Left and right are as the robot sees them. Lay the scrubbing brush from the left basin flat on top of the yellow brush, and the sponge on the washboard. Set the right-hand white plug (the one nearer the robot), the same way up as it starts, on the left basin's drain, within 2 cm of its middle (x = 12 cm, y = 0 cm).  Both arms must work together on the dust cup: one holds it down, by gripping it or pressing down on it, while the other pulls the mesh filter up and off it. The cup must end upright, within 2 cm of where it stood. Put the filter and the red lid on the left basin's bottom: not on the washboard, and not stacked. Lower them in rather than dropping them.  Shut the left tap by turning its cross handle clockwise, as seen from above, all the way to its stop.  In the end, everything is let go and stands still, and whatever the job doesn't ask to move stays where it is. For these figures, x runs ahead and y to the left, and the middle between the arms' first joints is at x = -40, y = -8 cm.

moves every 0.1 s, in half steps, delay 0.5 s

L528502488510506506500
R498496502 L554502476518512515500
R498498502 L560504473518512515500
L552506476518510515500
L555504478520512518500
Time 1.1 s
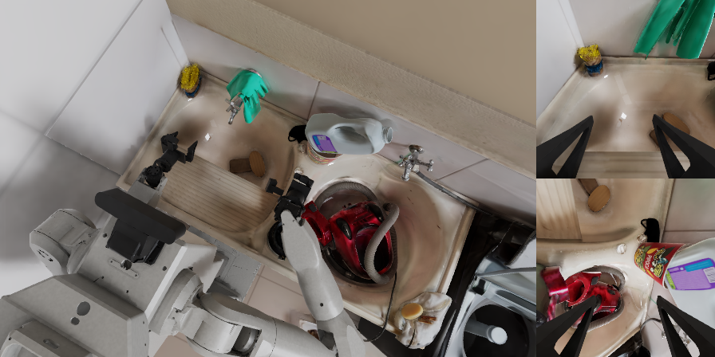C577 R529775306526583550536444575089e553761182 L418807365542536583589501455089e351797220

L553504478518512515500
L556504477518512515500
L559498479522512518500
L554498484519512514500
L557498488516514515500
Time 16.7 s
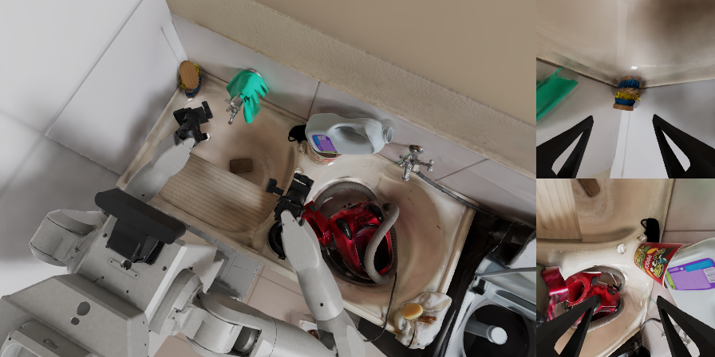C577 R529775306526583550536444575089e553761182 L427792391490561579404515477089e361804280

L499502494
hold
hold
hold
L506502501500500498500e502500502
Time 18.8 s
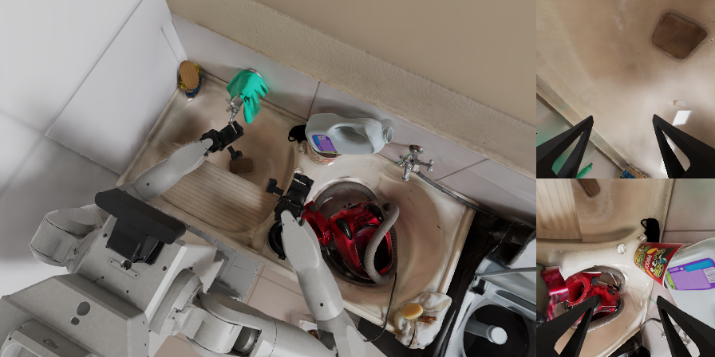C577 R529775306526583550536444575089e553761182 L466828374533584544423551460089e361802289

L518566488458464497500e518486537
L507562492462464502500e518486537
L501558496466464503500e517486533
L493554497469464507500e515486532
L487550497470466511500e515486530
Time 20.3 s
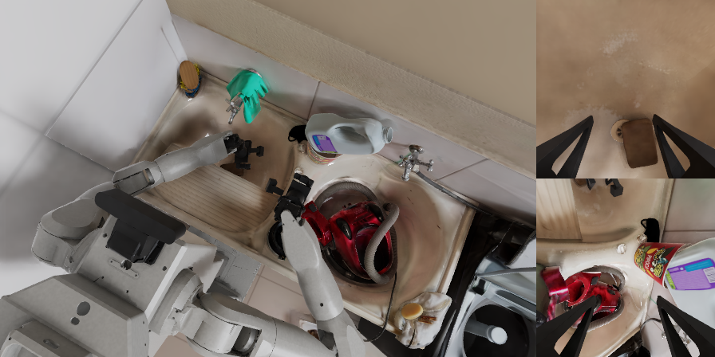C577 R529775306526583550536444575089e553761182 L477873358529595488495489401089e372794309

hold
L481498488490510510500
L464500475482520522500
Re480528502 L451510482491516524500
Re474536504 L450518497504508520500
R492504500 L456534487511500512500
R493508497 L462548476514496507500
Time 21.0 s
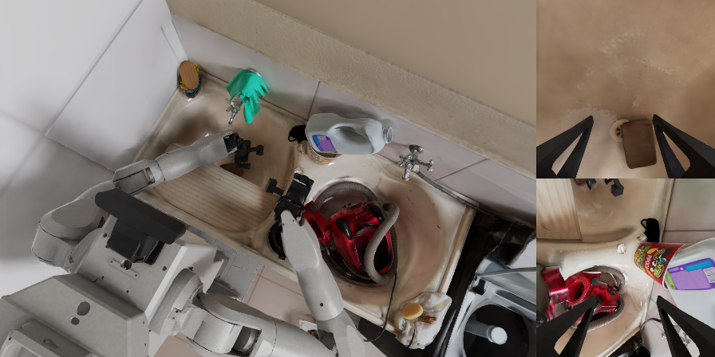C577 R529775306526583550536444575089e552761182 L476873358528595486496486401089e372794310

R506498499 L474548473511496504500
R508494500e476530503 L484542473e499524457
Re476530503 L495522489502500500495e506516472
R492504502 L508506492500500498495
R493506497 L507500496500500498490
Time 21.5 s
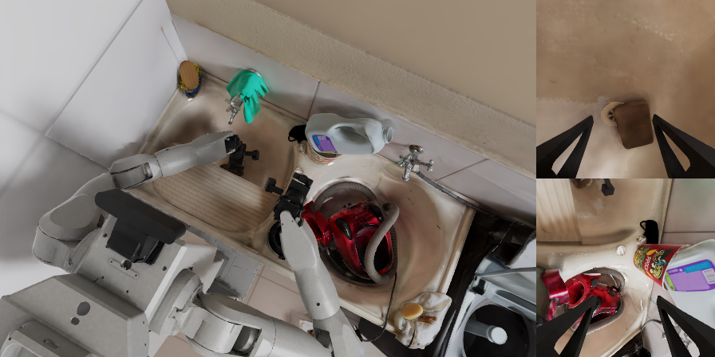C577 R528776306525583550536444574089e549765183 L465879355511598486492487401089e369791314

R508496500 L505498497500500498490
R508494500 L505498497500502498490
L503500497500502500490
L502500500500500500490
L502500500500500500490
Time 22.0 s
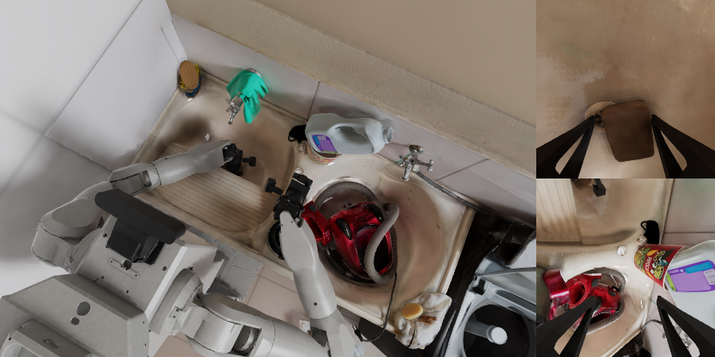C577 R528776307525583551536444574089e547768183 L462884351510599488493489401083e368795308

L502500498500500500490
L502500498500500500490
L500500500500500500495
L500500500500500500495
R526500496505502515500 L515480513500500500495
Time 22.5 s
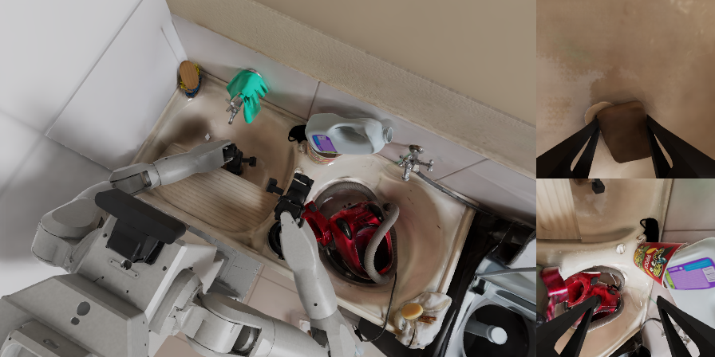C577 R529775306526582550536443574089e547768183 L463884351510599488493488401064e368795308

R551500491511506530500 L531458528500500500505
R566508482512508538500e434548451 L551444536499510494500
R564520474509508543500e424556459 L563438533500520490500
R535522482505506532500e442544476 L542458526500514492500
R530518471508508527500 L536466504500518492500e517494511
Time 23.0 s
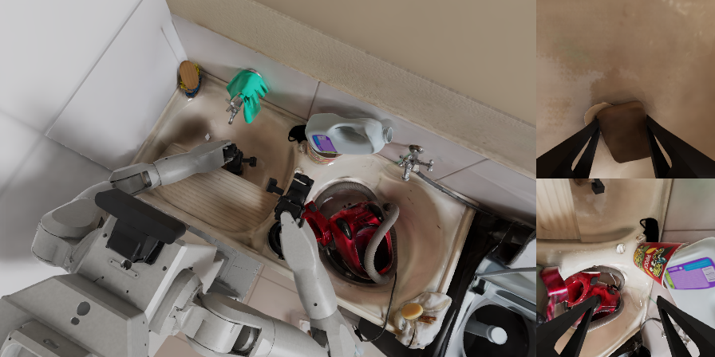C577 R529774306525582551536443574089e546769182 L463884351510599487493488401063e368794309

R526508460511504532500 L537470482496528491500e514496507
R539504442513506532500 L537460465497532495500
R522520440511506530500 L541446464499530496500
R509518447508504527500 L543436482503526493500
R510510441509504525500 L539434489503522495500
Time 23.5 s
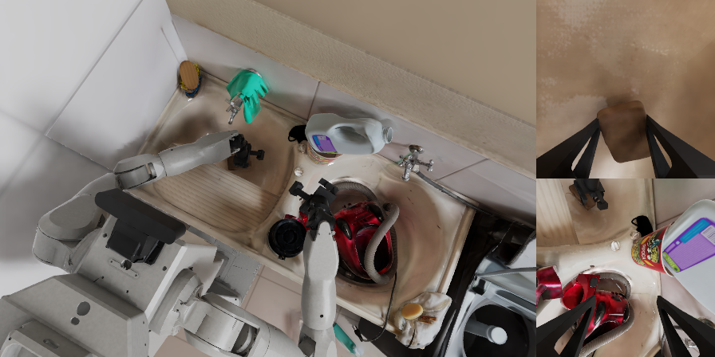C577 R542775303504582558555450567089e532778173 L474872357515598485481488403063e374790316

R509506437511502524500 L533438483502522500500
R513506430511504524500 L531440475502524500500
R503514430510504526500e435504455 L532438470500524500500
R499512429512504526500e438498450 L530438471500524500500e522486516
R500512424509504525500 L531438473502524500500e524486515
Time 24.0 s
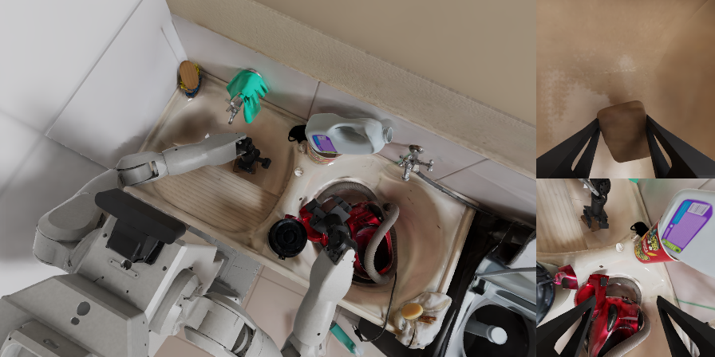C577 R549774290490574566568457559089e518784165 L482863348514597479459486410063e377788319

R497510429511506524500 L529442457500524500500
R486510436512506526500 L524444450497524503500
R481510441512504526500e439488456 L520444451497522503500
R474512446512504526500e442480449 L513452448497520503500
R470514447509506525500 L506460441495520503500e512474528
